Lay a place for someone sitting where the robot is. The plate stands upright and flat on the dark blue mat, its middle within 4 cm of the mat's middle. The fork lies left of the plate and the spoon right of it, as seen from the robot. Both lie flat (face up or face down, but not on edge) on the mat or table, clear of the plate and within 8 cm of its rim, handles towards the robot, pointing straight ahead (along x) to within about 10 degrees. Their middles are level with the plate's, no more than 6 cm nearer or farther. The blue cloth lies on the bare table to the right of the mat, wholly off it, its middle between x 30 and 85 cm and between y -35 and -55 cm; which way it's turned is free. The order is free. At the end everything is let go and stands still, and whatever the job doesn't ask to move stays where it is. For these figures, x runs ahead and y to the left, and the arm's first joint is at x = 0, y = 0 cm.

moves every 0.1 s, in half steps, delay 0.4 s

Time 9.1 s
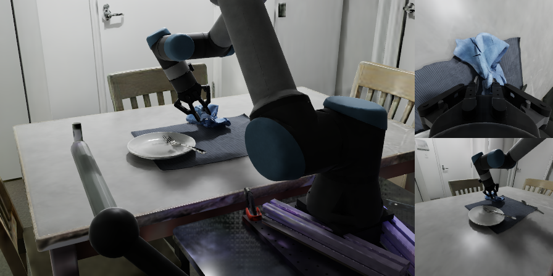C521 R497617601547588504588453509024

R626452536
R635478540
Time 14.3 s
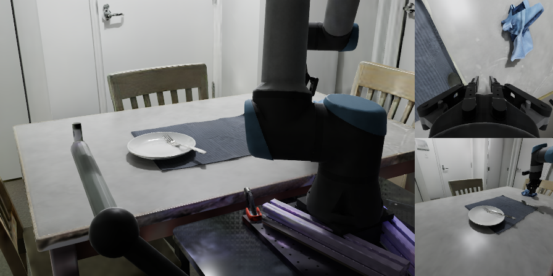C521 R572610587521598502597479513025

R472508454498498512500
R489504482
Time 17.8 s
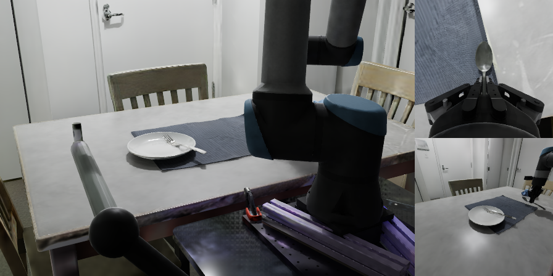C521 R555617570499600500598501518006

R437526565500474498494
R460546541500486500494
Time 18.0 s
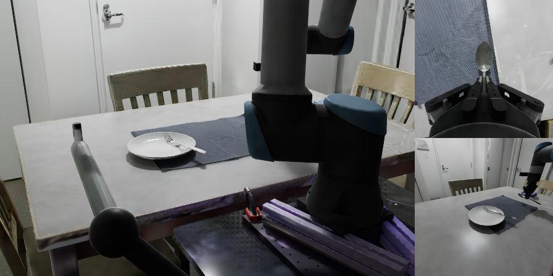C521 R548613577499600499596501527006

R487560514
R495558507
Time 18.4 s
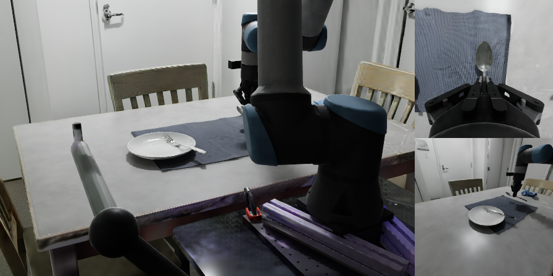C521 R535616592500600499590500544006

R500512500
R500506500
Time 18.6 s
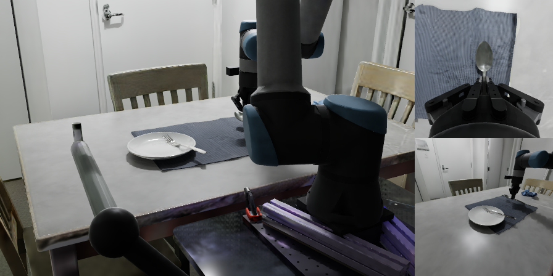C521 R534621593500600499589501545006

hold
hold
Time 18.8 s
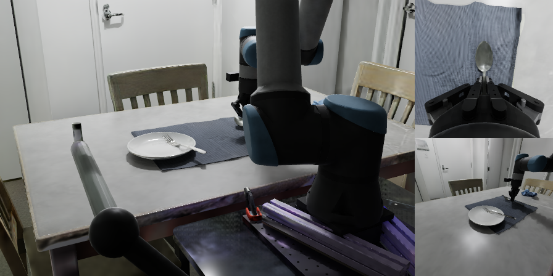C521 R534625593500600499589501545006

hold
R500498500500500500514
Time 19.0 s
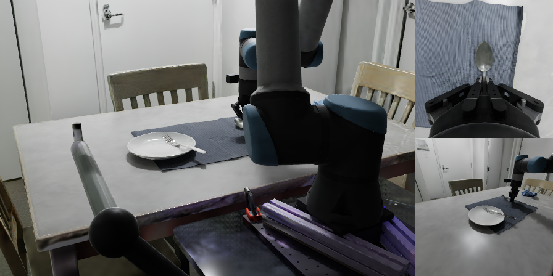C521 R534626593500600499589501545006

R500498500500500500514
R500498500500500500514
hold
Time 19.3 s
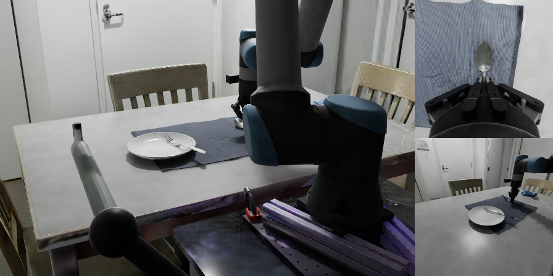C521 R534626593500600499589501545006

hold
hold
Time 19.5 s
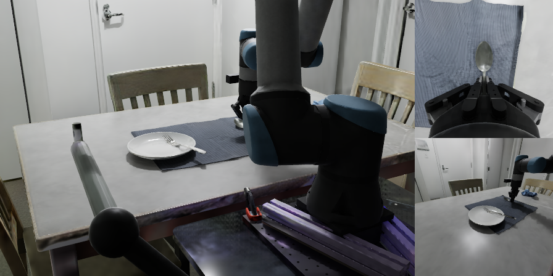C521 R534626593500600499589501545011

R498462500
R496428499502500498500
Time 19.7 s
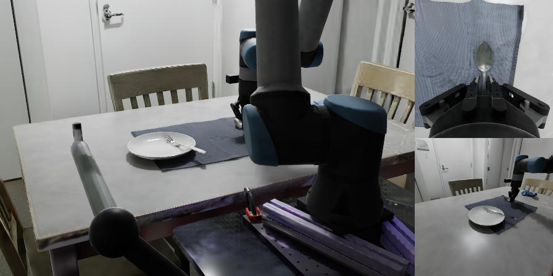C521 R534626593500600499589501545020

R464410477507496493500
R434422453512494488500
R402452428516490481500
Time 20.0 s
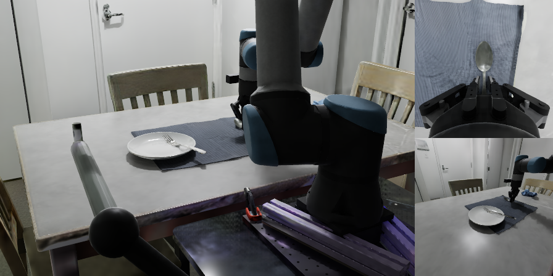C521 R533626593500600499589501545020

R393478421517490477500
R386496415519488473500
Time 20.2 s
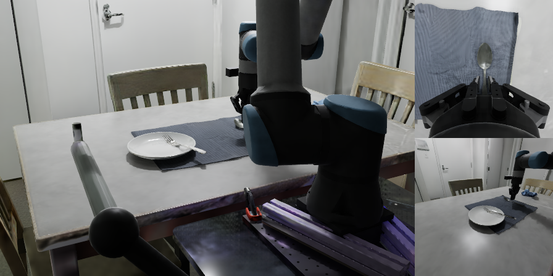C521 R533621593500600499589501545020

R386496415519488475500
R384494415519488475500
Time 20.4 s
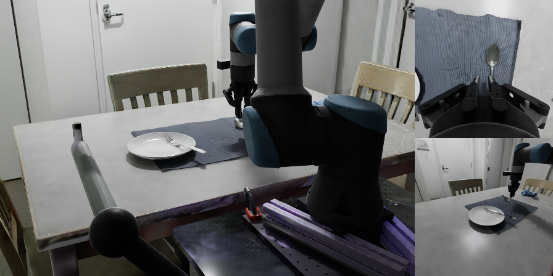C521 R526612588505600504588494548020

R386496415519490475500
R386498413519490475500
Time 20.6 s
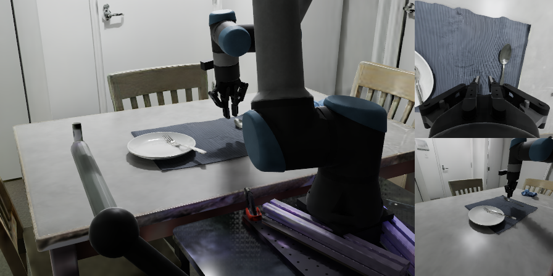C521 R516611580512599510585484550020

R386498413519490475500
R384498415517488475500
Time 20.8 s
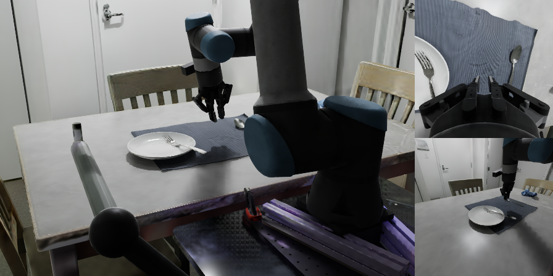C521 R505610573520597517581474552020

R384498415519488475500
R385498417519488475500
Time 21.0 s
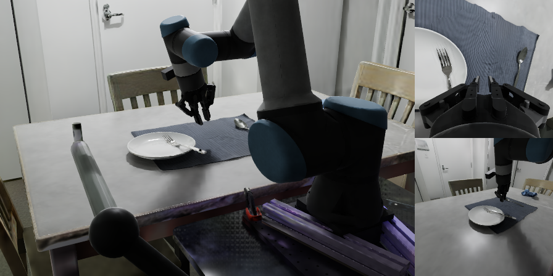C521 R494610565527594523577465553020

R386498415519490475500
R385502417517490475500
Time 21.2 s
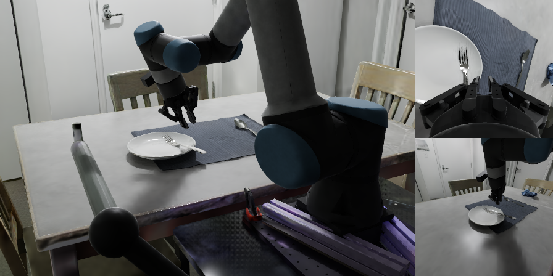C521 R487609559532591528573458553020

R384504415519490475500
R412536437517490477500
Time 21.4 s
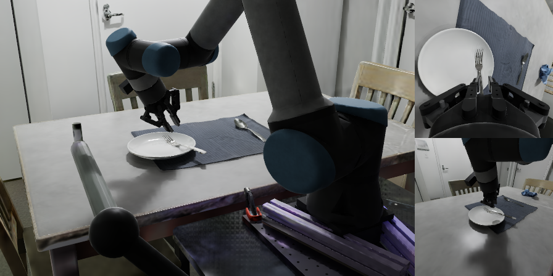C521 R476609551537586534567449554020

R439564456516490479500
R475558481508494487500
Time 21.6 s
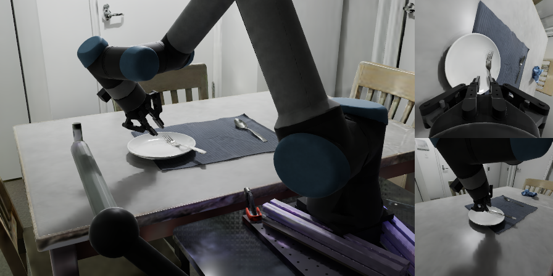C521 R463608541544579543560439552020

R489526492503498494500
hold
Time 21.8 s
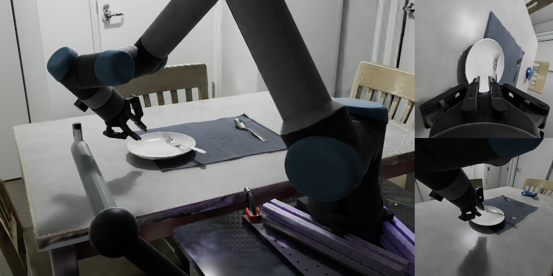C521 R455609536548574547555433551020

hold
hold
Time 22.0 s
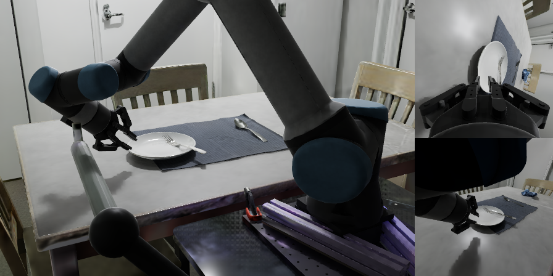C521 R448615531551567553547426548020

hold
R506512511
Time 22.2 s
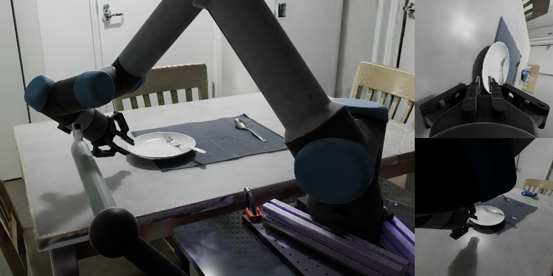C521 R447617530552566554546425548020

R510524520
R514528523
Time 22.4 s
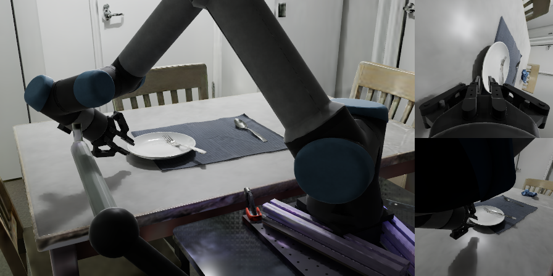C521 R447617530552567554546425548020

R515526519
R517520517
R517520516
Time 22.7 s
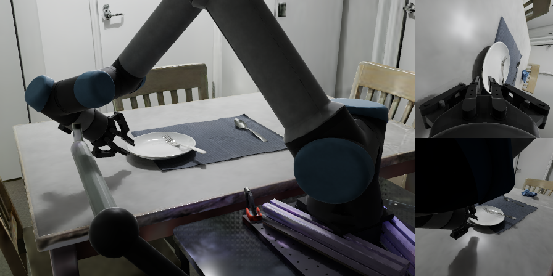C521 R447617530552567554546425548020

R514516511
R511514508
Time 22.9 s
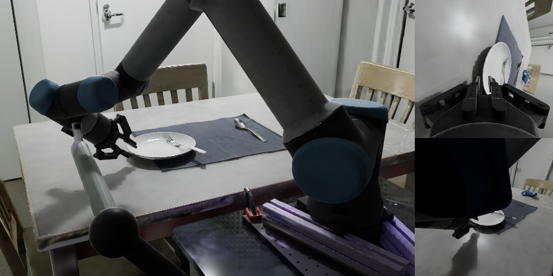C521 R448620533552567554546425548020

R507508505
R506506503
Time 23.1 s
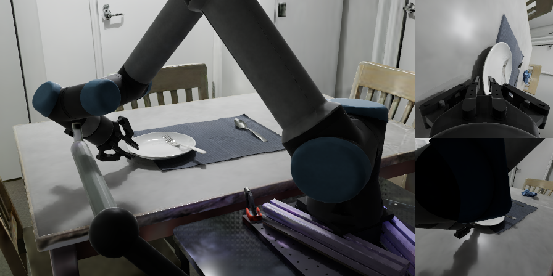C521 R449621534552567554546425548020

R504504501
R504504501
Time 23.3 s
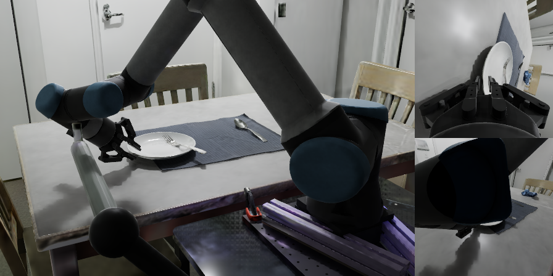C521 R450623535552567554546425548020

hold
hold
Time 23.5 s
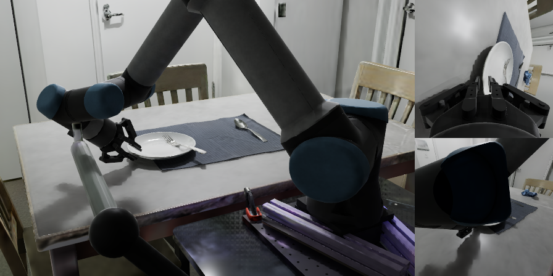C521 R451623536552567554546425548020

hold
R500500500500500502480
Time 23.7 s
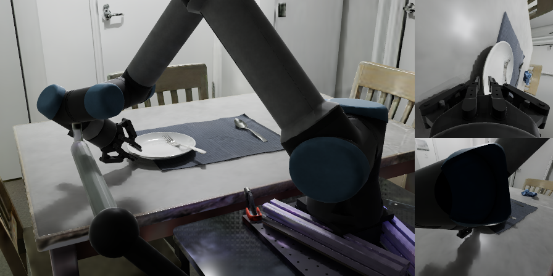C521 R451623536552567554546425548020

R500498500500500502480
R500498498500500502481
R500496500500500500493
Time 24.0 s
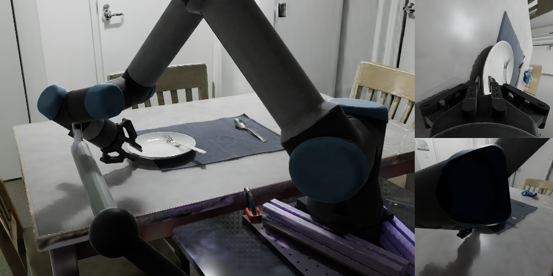C521 R451624536552567554546425548020

R500498500500500500492
R498498500500500500492
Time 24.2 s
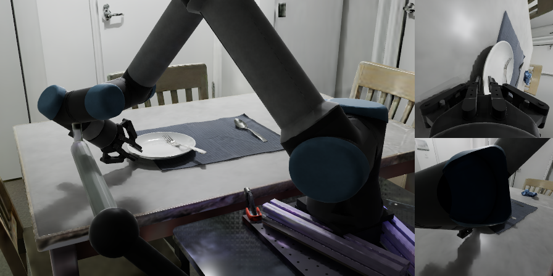C521 R451624536552567554546426548013

hold
hold
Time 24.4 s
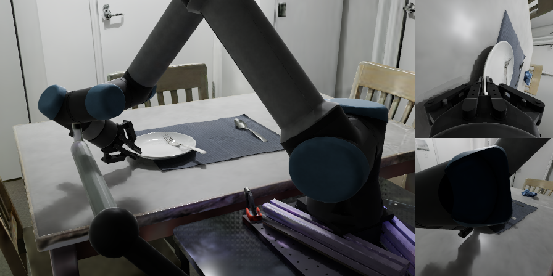C521 R451624536552567553546426548008

R500480500510500492492
R500464500519500483492
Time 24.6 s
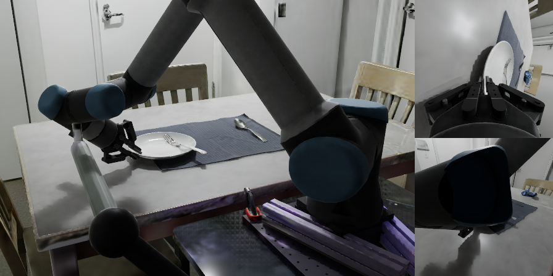C521 R451624536552567553546426548008

R511456508524500480493
R520464514520500481494
R545478531512500490494
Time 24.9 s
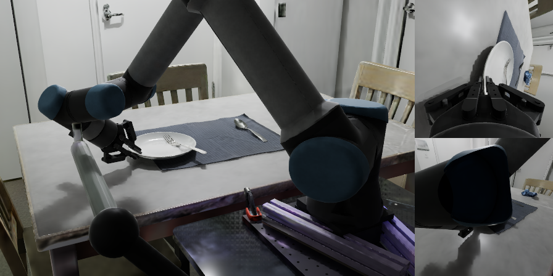C521 R451624536552567553546426548008

R563490542505500497494
R577498553
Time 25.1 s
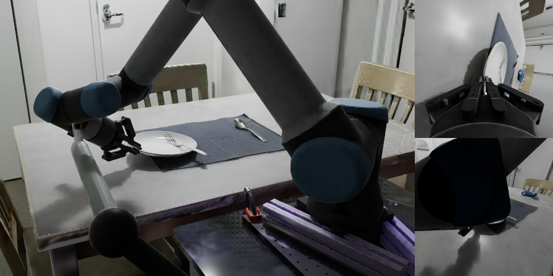C521 R452619536556559558541419543006

R577496553
R577496553
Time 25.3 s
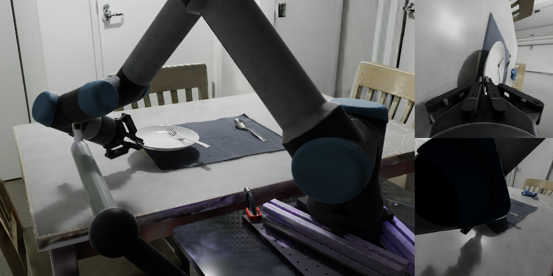C521 R454617538559553561537415538006

R575496553
R577496553
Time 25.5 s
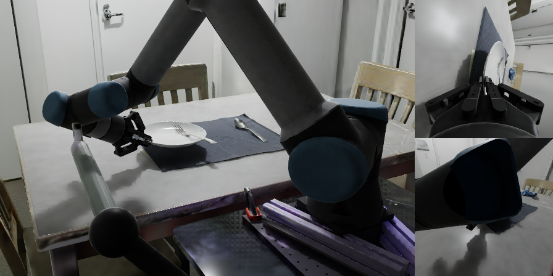C521 R461616542559552561537415537006

R577496553
R569502546498500502494
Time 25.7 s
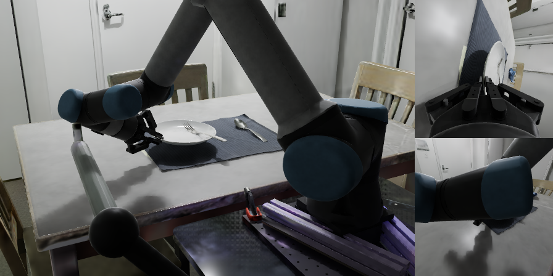C521 R468617546559552561537415537006

R556510537495500503494
R531524520488500512494
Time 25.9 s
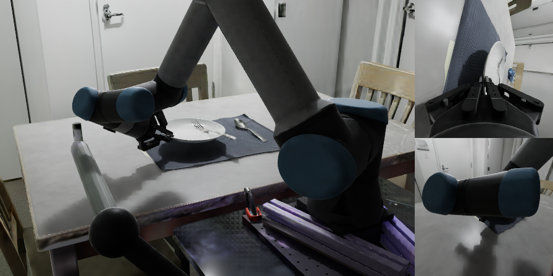C521 R473617550559552561537415537006

R513534508480500519494
R502532500480500519494
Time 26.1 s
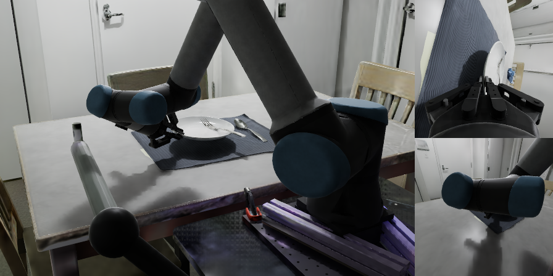C521 R482617556559553561537415537006

R502522500485500513494
R502510500495500505493
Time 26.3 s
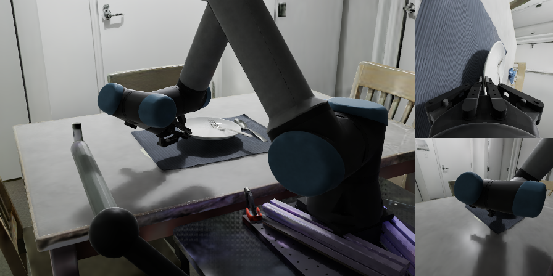C521 R486618559558555560539417539006

R500504500498500502493
R500500500500500500493
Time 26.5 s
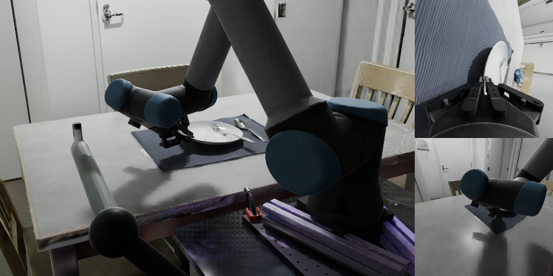C521 R487621559555561557543421543006

hold
hold
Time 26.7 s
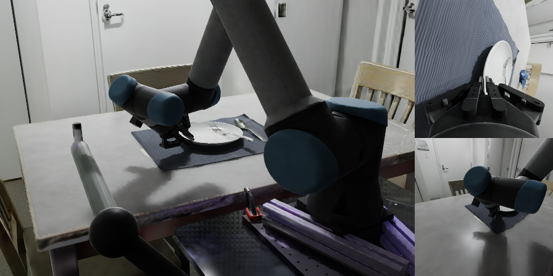C521 R487623559552567554547425548007

R502500500500500500514
R500500500500500500514
